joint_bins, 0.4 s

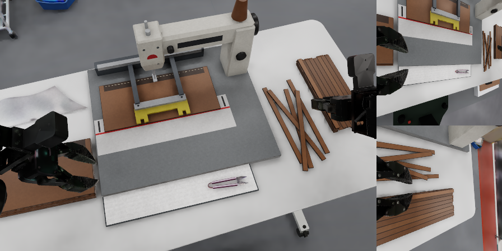R joints -14 -41 6 -97 -63 58 -27, 547 -375 48, 63 -4 -77, -7 -100 0, 23. L joints -31 58 -30 -100 5 22 -81, 443 259 137, 0 -54 -84, -100 -1 0, 40. Camera 148 106 834, 46 -11 -88, -23 -97 0

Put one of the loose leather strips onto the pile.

134 161 104 111 111 156 73 66 128 128 128 128 128 128 128 110
